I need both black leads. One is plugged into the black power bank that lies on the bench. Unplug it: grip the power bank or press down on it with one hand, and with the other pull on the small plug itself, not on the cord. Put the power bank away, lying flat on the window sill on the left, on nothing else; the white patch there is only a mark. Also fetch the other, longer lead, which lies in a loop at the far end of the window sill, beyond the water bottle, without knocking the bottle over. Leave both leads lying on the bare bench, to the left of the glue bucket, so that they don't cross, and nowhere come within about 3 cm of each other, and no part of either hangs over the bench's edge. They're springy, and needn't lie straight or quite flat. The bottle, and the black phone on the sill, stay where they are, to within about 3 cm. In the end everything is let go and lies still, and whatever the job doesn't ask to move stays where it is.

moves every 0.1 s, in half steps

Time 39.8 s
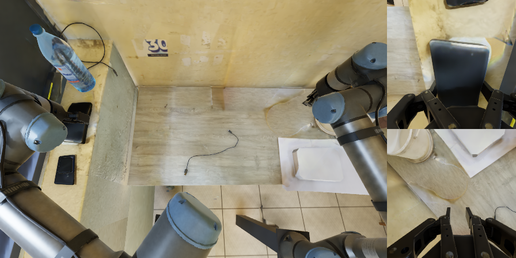C571 R632670343509599511437514423031 L399658310500598518400500499080

hold
L500500500499500502514
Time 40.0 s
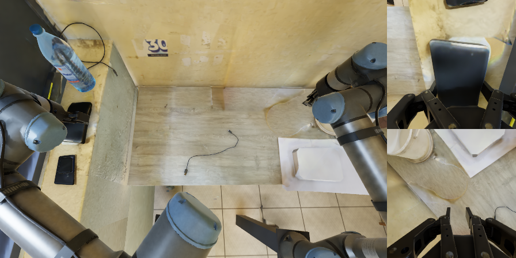C571 R632670343509599511437514423031 L399658311500598518400500499080

L500500500499500502507
L500500500499500502507
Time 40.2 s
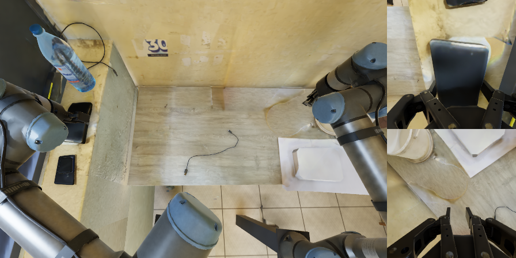C571 R632670343509599511437514423031 L399658311499598518400499499084

L500496500500500500505
L500474500
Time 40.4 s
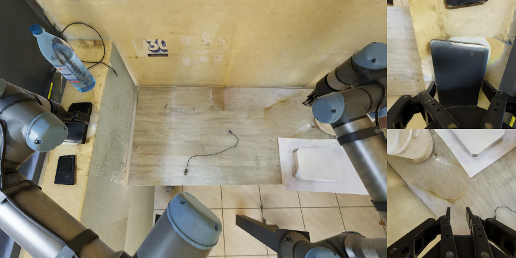C571 R632670343509599511437514424031 L399658311499598518400499499087

L502450501498502499500
L534428506490512503500
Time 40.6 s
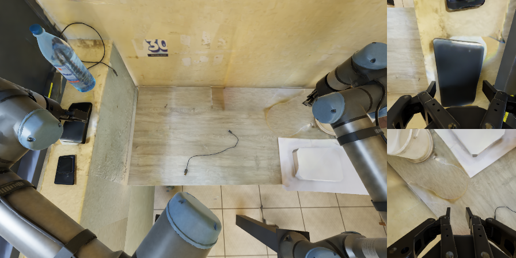C571 R632670343509599511437514424031 L399652311499599517400499499087

L568424512482522504500
L598424518476528506460
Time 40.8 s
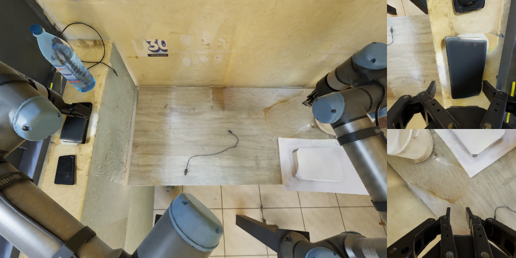C571 R632670343509599511437514424031 L407645312499599511400498507086

L602430518477528504460
L606434519476528506460
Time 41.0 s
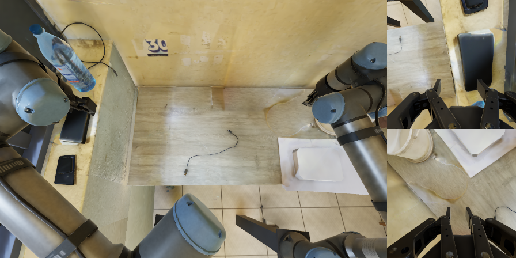C571 R632670343509599511437514424031 L416639313498600504401497516062

L606434519477528504465
L605434521475528506482
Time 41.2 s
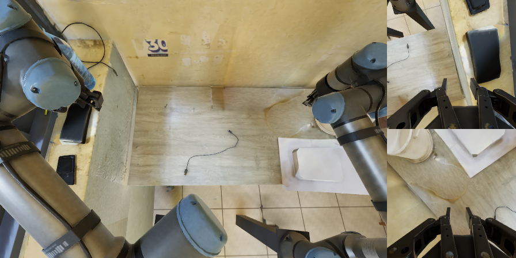C571 R632670343509599511437514424031 L426633315496600497403497525041

L604434518475528504489
L591442518476528506500
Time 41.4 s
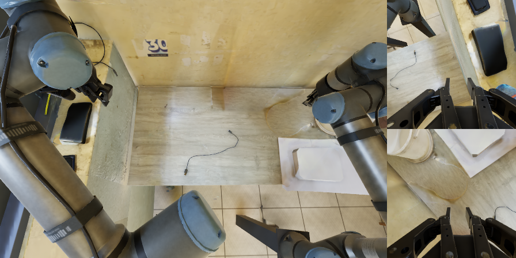C571 R632670343509599511437514424031 L435627317494599489406498534036

L578450513476528506500
L543474509485516505500
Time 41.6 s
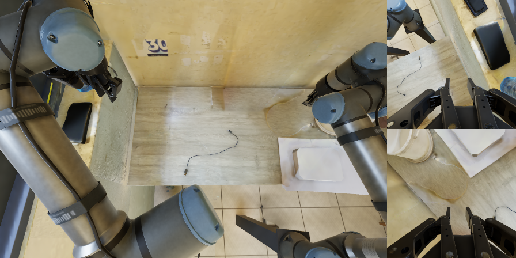C571 R632670343509599511437514424031 L442622318491598483409499541036

L518490504493506502500
hold
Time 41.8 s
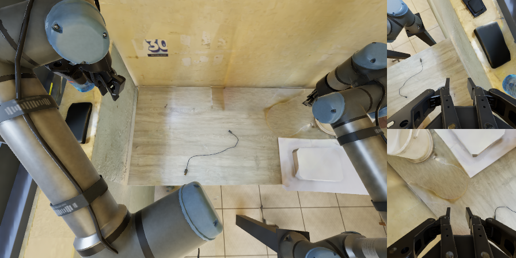C571 R632670343509599511437514424031 L443622318491598482409499542036

hold
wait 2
L494504504499504502500
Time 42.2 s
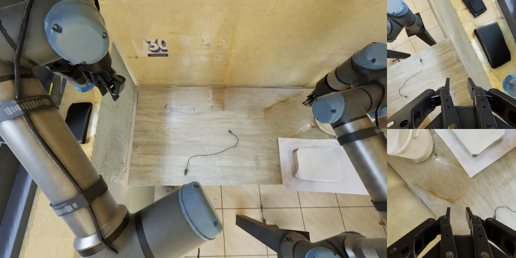C571 R632670343509599511437514424031 L443622318491598482409499542036

L482518521496516505500
L465536545490530511500
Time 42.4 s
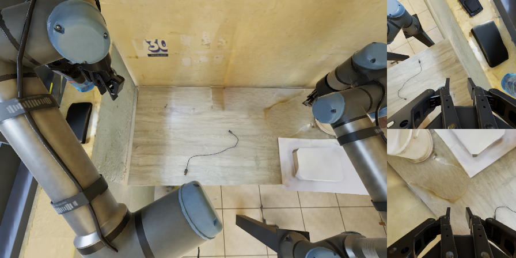C571 R632670343509599511437514424031 L441623320488597481412498547036

L452556568483546517500
L443568588479558522500
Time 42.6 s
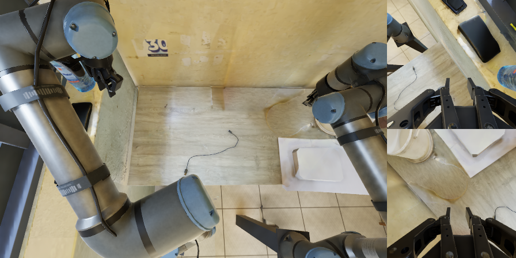C571 R632670343509599511437514424031 L436628327479595478420496560036

L441578604474568525500
L445586616469572527500
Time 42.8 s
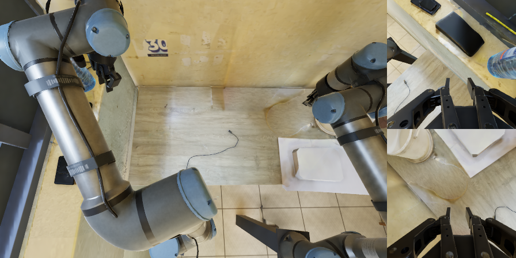C571 R632670343509599511437514424031 L430635336467591477435496576036

L453588623464574529500
L463588625461572531500
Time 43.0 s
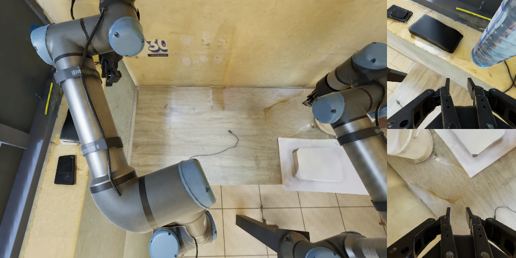C571 R632670343509599511437514424031 L426643348453585476455500589036

L477584622459568530500
L490578611460562528500
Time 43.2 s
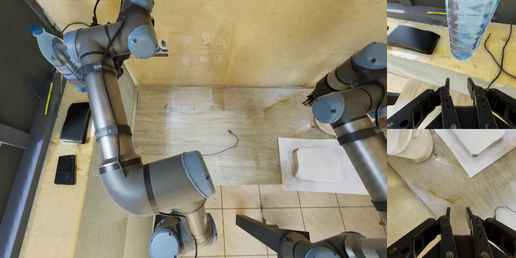C571 R632670343509599511437514424031 L424650358440577477474508596036

L500568600461554526500
L506558583466544524500
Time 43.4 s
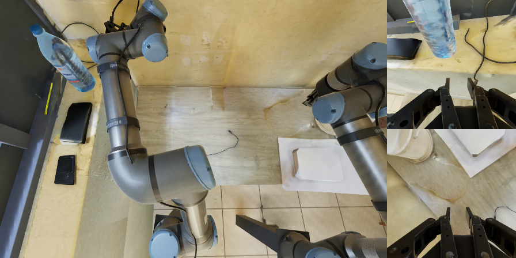C571 R632670343509599511437514424031 L424656367430569479489518598036

L511546564474532518500
L510528538483520511500
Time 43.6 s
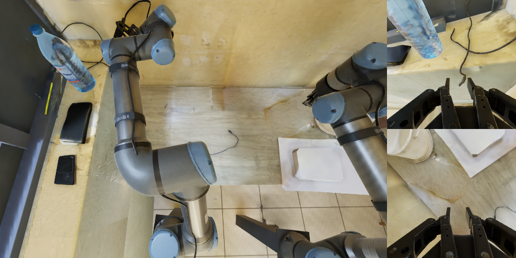C571 R632670343509599511437514424031 L425660373425563481497525597036

L505514517492508504500
L503506503
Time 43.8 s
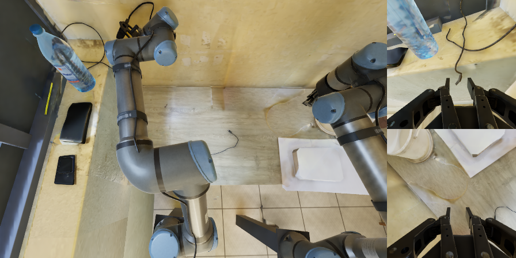C571 R632670343509599511437514424031 L425661374424562481499528596036

hold
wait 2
L490508498
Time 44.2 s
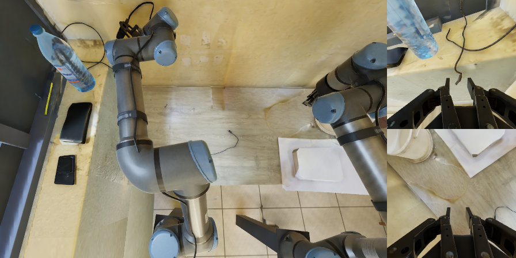C571 R632670343509599511437514424031 L425661374424562481499527596036

L482514498499502502500
L482514498
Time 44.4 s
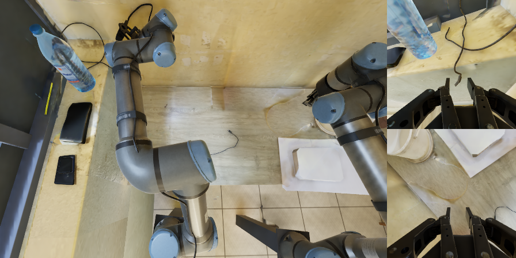C571 R632670343509599511437514424031 L424663374424562482499528596036

L484508496
L483508494
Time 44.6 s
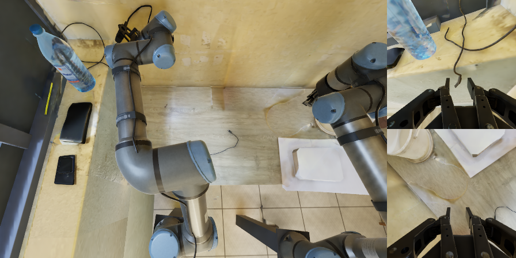C571 R632670343509599511437514424031 L422664373423562482500528596036

L483510494
L485508495
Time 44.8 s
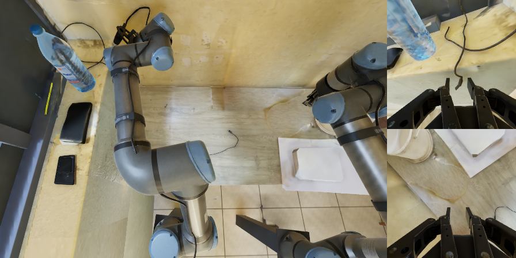C571 R632670343509599511437514424031 L421665373423562482500528596036

L492502497500500500464
L494500498500500500464
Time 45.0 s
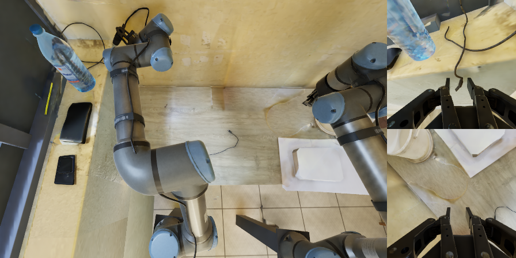C571 R632670343509599511437514424031 L420665373423562482500528596027

L500496500500500500464
L500496500500500500480
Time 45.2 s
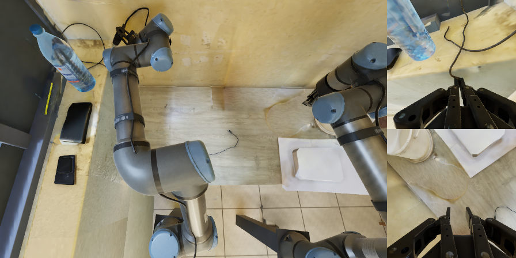C571 R632670343509599511437514424031 L420665373423562482500528596005

L500496500500500500495
L500498500500500500495
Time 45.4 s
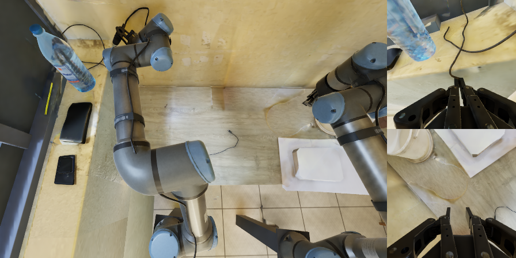C571 R632670343509599511437514424031 L420665373423562482500528596005

L500498500502500501495
hold
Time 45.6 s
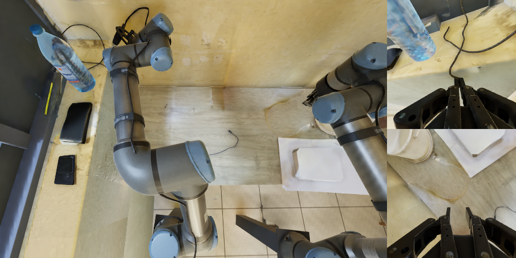C571 R632670343509599511437514424031 L420665373423562482500528596005

hold
hold
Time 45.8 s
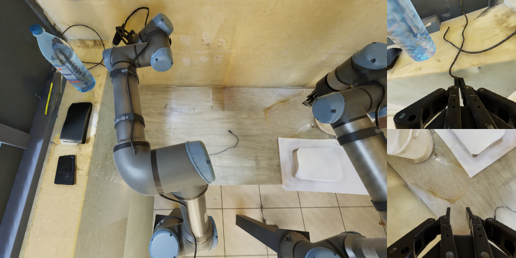C571 R632670343509599511437514424031 L420665373423562482500527596005

hold
L508488501
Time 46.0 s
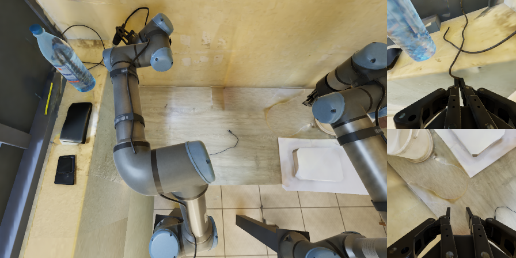C571 R632670343509599511437514424031 L420665373423562482500528596005

L516478504501502496495
L534458506
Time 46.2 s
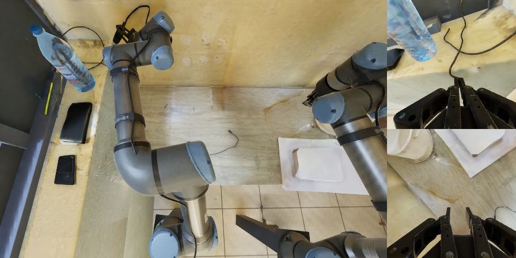C571 R632670343509599511437514424031 L422663373424562482500527596005

L547448506502504494495
L576432502
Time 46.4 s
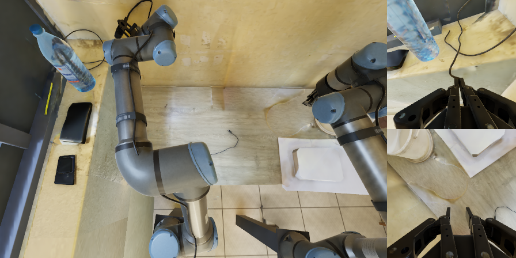C571 R632670343509599511437514424031 L426657373424563483501527596005

L592430497501504496495
L607426492503504497495
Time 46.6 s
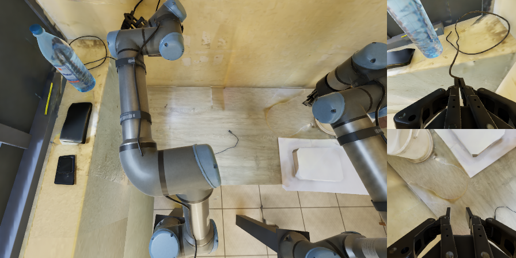C571 R632670343509599511437514424031 L435651373425564484503527596005

L607430487503504497495
L606430477503504497495
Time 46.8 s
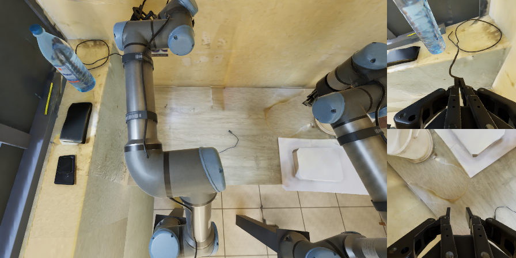C571 R632670343509599511437514424031 L445644372425565486504526597005

L605430470503504497495
L600434458502504494495
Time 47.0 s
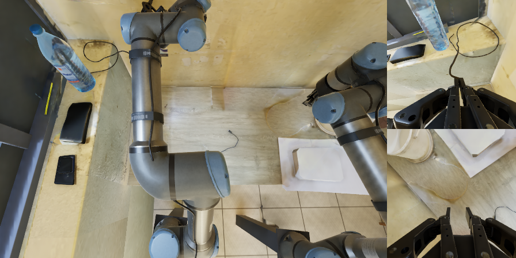C571 R632670343509599511437514424031 L454638369426566487506525597005

L598430452
L596432447501502496495
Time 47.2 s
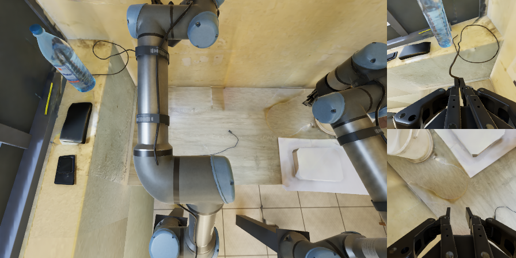C571 R632670343509599511437514424031 L463632364427567488507525597005

L597432448503504497495
L585440452503504497495
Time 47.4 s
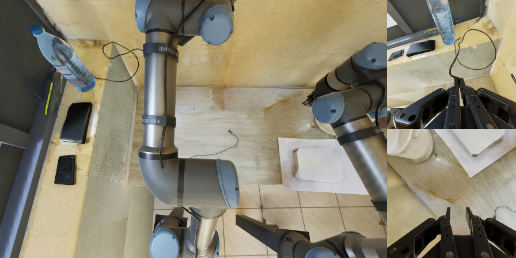C571 R632670343509599511437514424031 L471626359427568490508524597005

L575446457503504497495
L542470477
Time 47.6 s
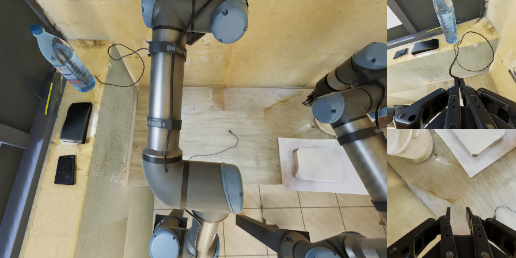C571 R632670343509599511437514424031 L477621356427568491509523597005

L520492492
hold
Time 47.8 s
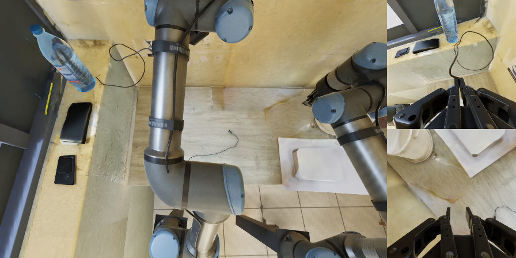C571 R632670343509599511437514424031 L479621355428568491510522597005

hold
hold
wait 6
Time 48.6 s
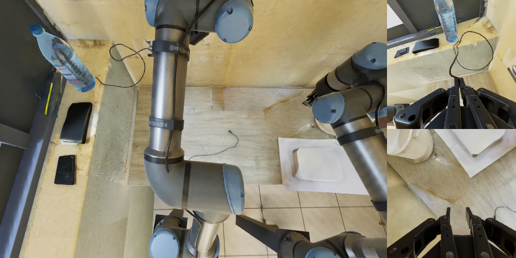C571 R632670343509599511437514424031 L479621355428569491510522597005

hold
L507518505498500499495
L527574520492498497495
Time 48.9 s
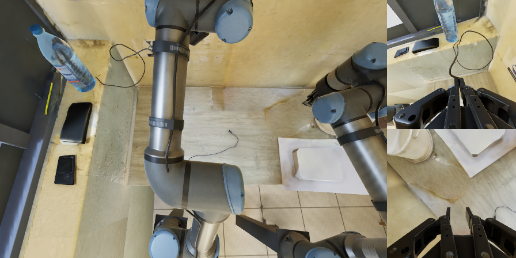C571 R632670343509599511437514424031 L479623356428569491510523597005

L555652535484498496495
L584730537476496496495
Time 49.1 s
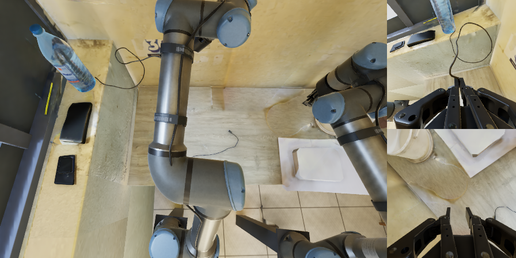C571 R632670343509599511437514424031 L485638359429569486509528595005

L602788518469496497495
L569700504479496499495
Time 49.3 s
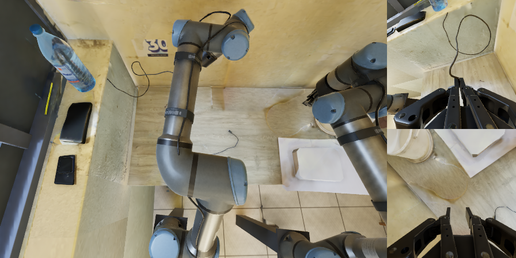C571 R632670343509599511437514424031 L493663361430568479508537592005

L572714477477496500495
L578744449474494501495
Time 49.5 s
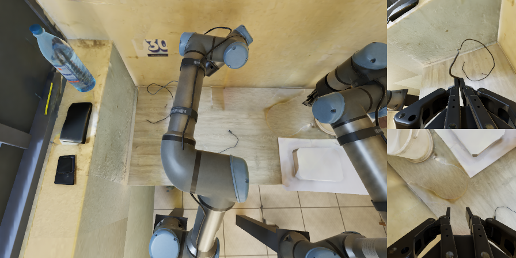C571 R632670343509599511437514424031 L499680359430566474507543590005

L569716450476496502495
L557702429477496504495
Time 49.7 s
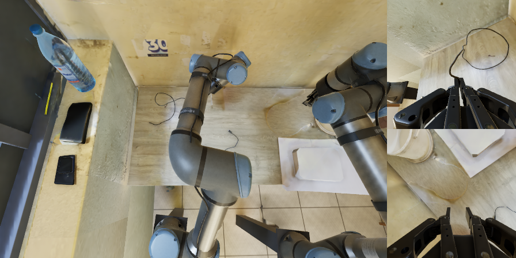C571 R632670343509599511437514424031 L505702353430563467505550586005

L553700406476496506495
L546676413479496505495
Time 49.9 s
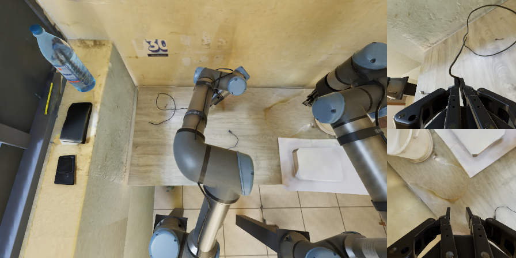C571 R632670343509599511437514424031 L510721344429559461503557582005

L532636416483496505495
L524612422486496503495
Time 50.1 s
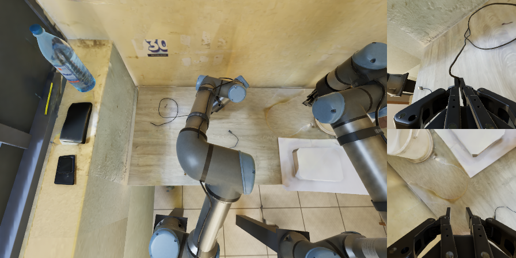C571 R632670343509599511437514424031 L513731338429557458501561579005

L524612417485496505495
L512548462495498502495
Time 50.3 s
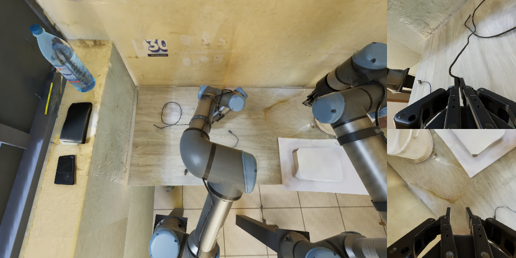C571 R632670343509599511437514424031 L514741331429554455499564577005

L503512491
hold
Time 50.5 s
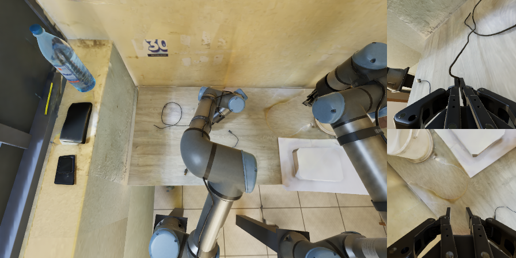C571 R632670343509599511437514424031 L515742330429553454499564577005

hold
hold
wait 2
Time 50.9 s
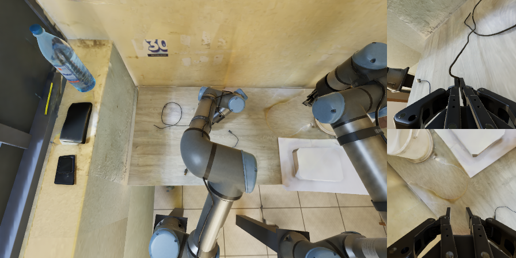C571 R632670343509599511437514424031 L515742330429553454499564577005

L500498500500500500523
L500498500500500500523
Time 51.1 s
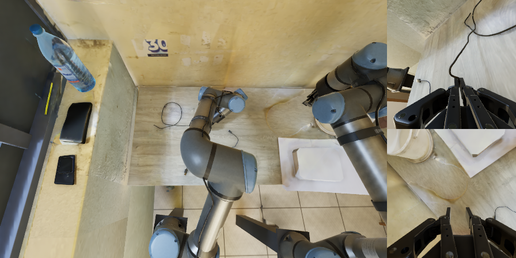C571 R632670343509599511437514424031 L515742330429554454499564577010

L500498500500500500523
L500496500500500500511
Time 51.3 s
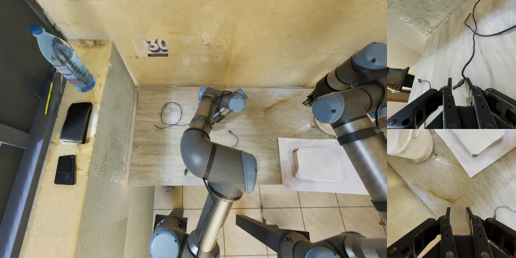C571 R632670343509599511437514424031 L515741330429554454499564577028

L511484500
L521474501
